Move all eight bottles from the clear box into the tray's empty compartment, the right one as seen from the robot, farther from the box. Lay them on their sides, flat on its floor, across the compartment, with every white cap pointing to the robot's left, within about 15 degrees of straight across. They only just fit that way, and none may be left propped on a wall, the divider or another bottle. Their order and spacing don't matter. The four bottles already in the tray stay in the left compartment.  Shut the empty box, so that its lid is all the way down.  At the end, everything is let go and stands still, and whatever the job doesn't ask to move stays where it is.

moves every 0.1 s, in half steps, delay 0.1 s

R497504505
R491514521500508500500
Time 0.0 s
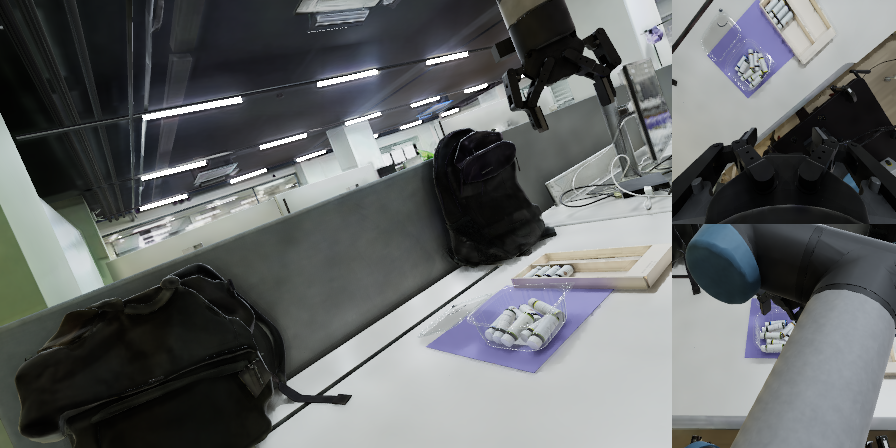C503 R596505384501600497599498483085

R478528543500516500500
R463550567502526500500
R447572592502536500500
R428598609502546500500
R413622621502552500500
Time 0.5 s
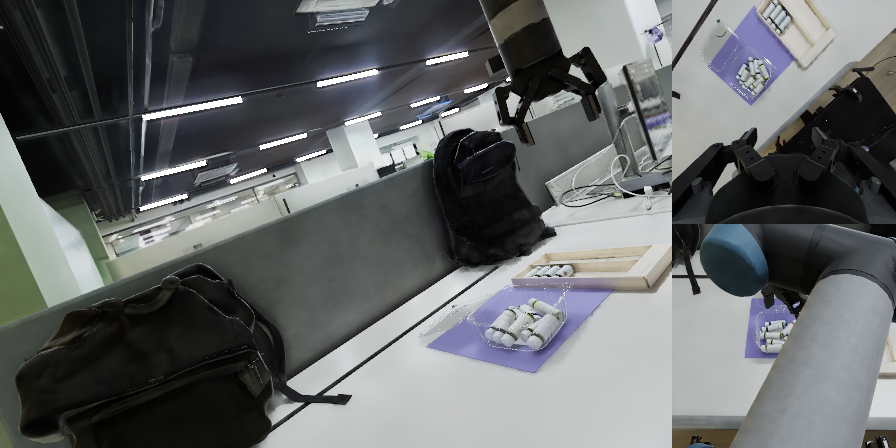C503 R592511393501600498596498472085

R399644622502558500500
R389662618502562500500
R383678608502564500500
R381686592502564501500
R385688574502562501500
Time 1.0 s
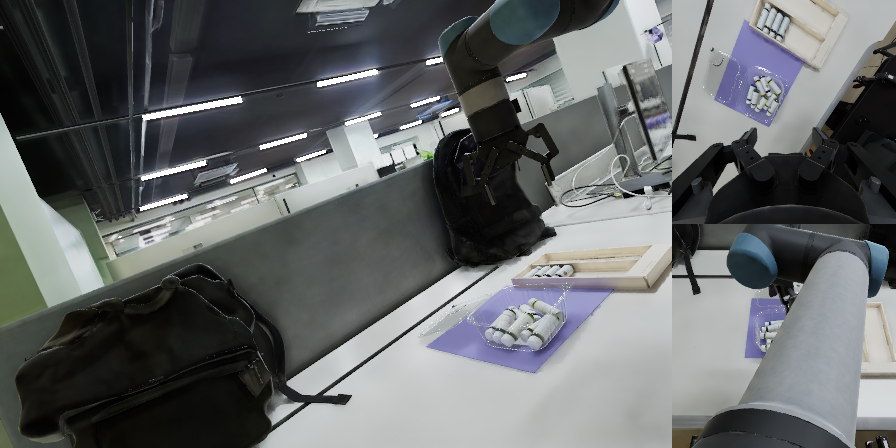C503 R575536413501600499581499441085

R392680556502558501500
R404664538502550501500
R421640524500542500500
R443606512500530500500
R464572503500520500500
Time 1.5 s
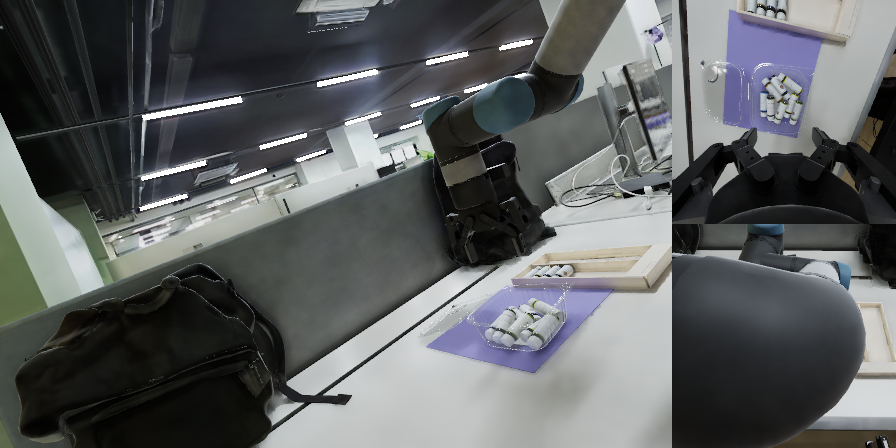C503 R562557419500600500565500424085

R477544500500510500500
R489524499
R495514497
R499510494
R499508494
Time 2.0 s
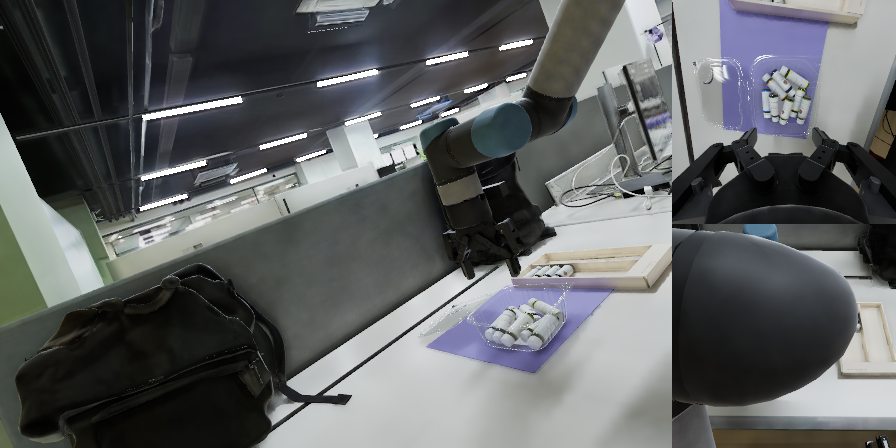C503 R559562420500600501561501421085

R499506494
R499504496
hold
hold
hold
